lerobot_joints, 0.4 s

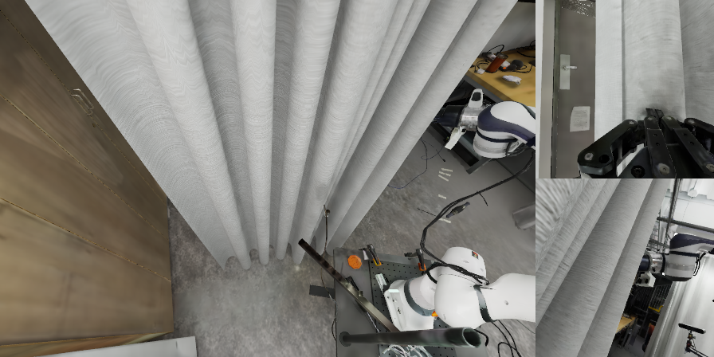R joints 64 -36 -53 -127 36 147 -74, 589 118 558, 53 74 -42, -81 58 1, 4. Camera -182 588 1143, 55 7 -83, 13 -99 0
{"j1.pos": 63.7, "j2.pos": -35.6, "j3.pos": -53.4, "j4.pos": -127.0, "j5.pos": 35.7, "j6.pos": 147.4, "j7.pos": -73.6, "grip.pos": 5}

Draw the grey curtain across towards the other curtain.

{"j1.pos": 64.9, "j2.pos": -34.2, "j3.pos": -61.4, "j4.pos": -121.6, "j5.pos": 34.5, "j6.pos": 144.3, "j7.pos": -75.7, "grip.pos": 0}
